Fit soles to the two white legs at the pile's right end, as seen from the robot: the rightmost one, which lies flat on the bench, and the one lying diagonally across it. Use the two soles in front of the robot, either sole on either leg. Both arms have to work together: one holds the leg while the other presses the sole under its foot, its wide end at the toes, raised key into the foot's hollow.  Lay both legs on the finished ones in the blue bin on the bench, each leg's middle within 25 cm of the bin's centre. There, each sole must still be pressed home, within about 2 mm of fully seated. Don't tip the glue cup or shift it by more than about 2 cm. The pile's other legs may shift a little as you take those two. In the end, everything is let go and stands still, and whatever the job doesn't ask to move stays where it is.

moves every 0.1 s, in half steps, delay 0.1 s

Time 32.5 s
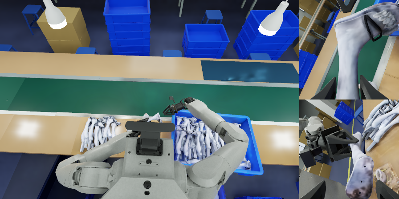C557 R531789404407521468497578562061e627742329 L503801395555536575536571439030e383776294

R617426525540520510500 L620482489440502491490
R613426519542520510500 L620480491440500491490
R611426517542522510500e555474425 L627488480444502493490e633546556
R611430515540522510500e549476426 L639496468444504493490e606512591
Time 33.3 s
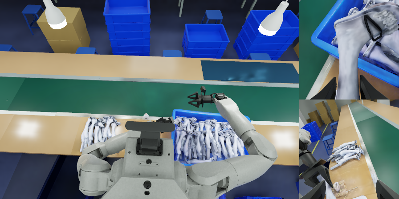C557 R574758415401513508511529595061e647728306 L541801385562568540538519409030e412783318

R597434516538520508500 L686512400484520491490e619498567
R587446514532518509500 L673506394495520488490e614508533
R560466509522512505500e507498478 L644508401505516488490
R542478506514508503500e503504486 L620510413510514490490
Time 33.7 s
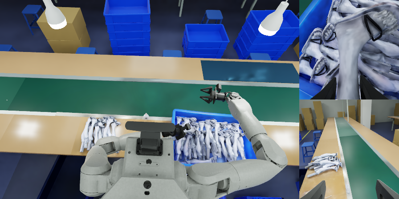C557 R592744418403502523523504597061e652723299 L572804367569567528529510405030e429783329

R516496499506504502500 L609516423514512491490
R502510494 L610522417514514491490
R500504496 L614524413514514489490e582504494
L614528409511514487490e584504488
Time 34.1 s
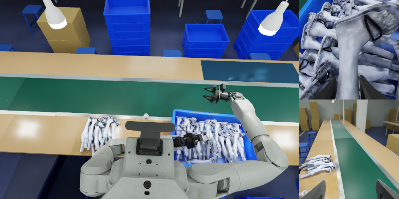C557 R596742419403500526526500597061e652723298 L592808353574560529522519404030e444785327

L597554424510512492490
L580572446510508492490
L543592472506504496490
L513602487
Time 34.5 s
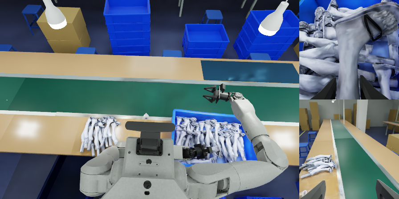C557 R595742418403500526526499597061e652723298 L610819339580553527516525405030e457786324

L498584496e506516462
L500556498e506516464
L504522492
L507508484
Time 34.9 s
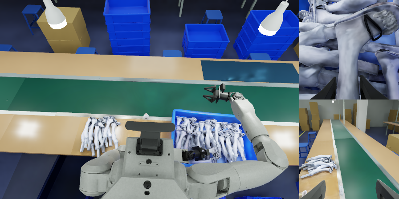C557 R595742418403500526526499597061e652723298 L609834341579554529517526405030e459789318

L507498488
L506496496
L504498496
L504498496
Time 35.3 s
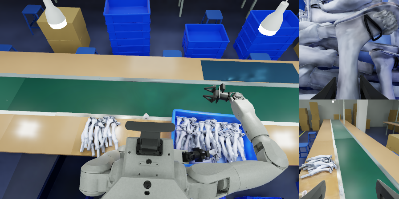C557 R595742418403500526526499597061e652723298 L610834339580554527516525405030e459789317

L504500496
L502500496
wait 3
L500506498
L500512500
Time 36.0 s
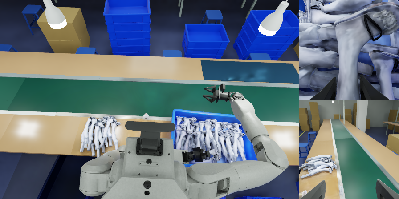C557 R595742418403500526526499597061e652723298 L610834339580553527516525405030e459789317

L500514500
L500514498
L500516498
L502512496e503508480
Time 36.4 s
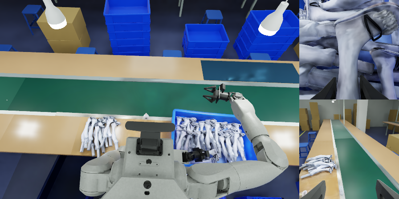C557 R595742418403500526526499597061e652723298 L610836339580553527516525405030e460789317

L502514498e505508478
L500516496
L500516494
L500516496
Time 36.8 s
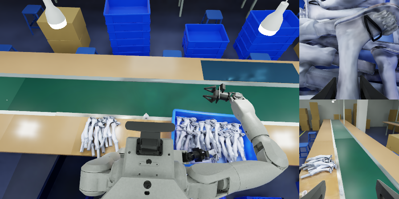C557 R595742418403500526526500597061e652723298 L610838340580553528516526405030e460790314

L500518494
L500520494
L498524496
L500500500500500500490
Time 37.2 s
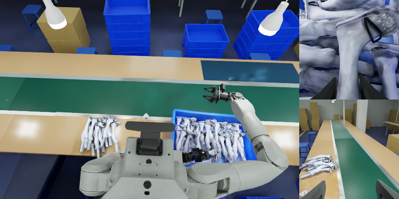C557 R595742418403500526526500597061e652723298 L611838340581551528516526405030e461790314

L500500500
hold
L498506498
L498504498500500500540
L498506500500500500540
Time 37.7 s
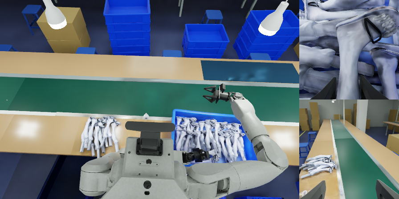C557 R595742418403500526526500597061e652723298 L611838339581551528516526405031e461790314

L498504500500500502540
L498504500500500502523
L498504500500500500508
hold
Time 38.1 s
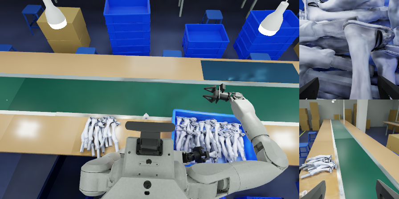C557 R595742418403500526526500597061e652723298 L611838339581551528516526405074e461790314

hold
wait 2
L498484500
L496468500
L494434500
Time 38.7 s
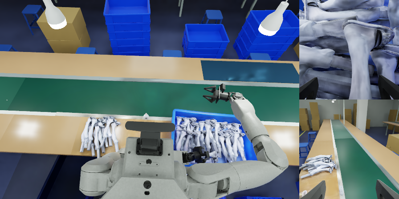C557 R595742418403500526526500597061e652723298 L611838339581551528516526405075e460790314

L490412502
L477386513500496500500
L463378516498494500500e462502506
L423406527494486500500e437512485
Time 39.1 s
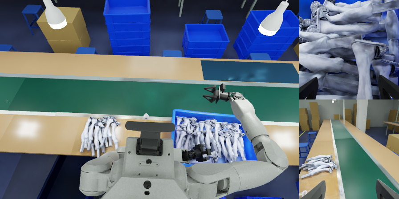C557 R595742418403500526526500597061e652723298 L608820339580553528517525405075e455790316

L392442537490478502500
L366488538486472507500
L361508534484472507500
L365506536486472505500
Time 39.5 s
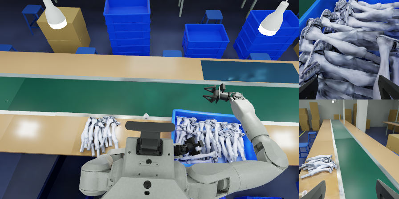C557 R595742418403500526526500597061e652723298 L588808348575555537532520407075e442792311

L368502538486472505500
L368504538486472505500
L368506538486472505500
L367508536486472507500e422492457
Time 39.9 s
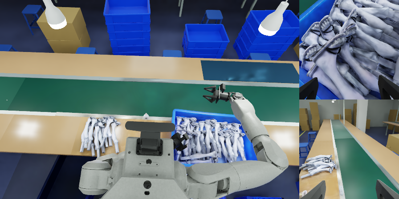C557 R595742418403500526526500597061e652723298 L563808358564561546550513414075e426793301

L369508536486472507500e426488463
L372508540486474505500
L368506548486470505500
L372520542484470507500
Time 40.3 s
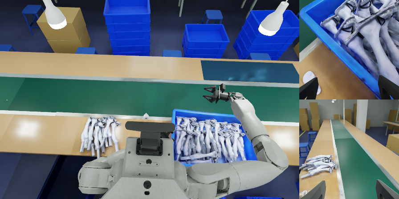C557 R595742418403500526526500597061e652723298 L537808368552567552566507425075e413792293

L380530537484470507500e451486468
L400554547484468507500e469490487
L416574556482466505500
L453598570486466507500
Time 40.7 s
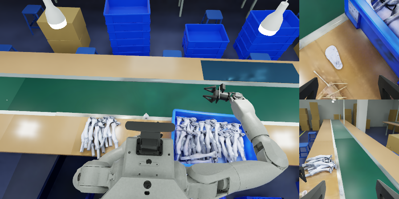C557 R595742418403500526526500597061e652723298 L515815377537575554581503441075e406790288

L498620552486472505500e557518513
L532628541486478501500e567518529
L526620553490480500500
L515596559496484502500
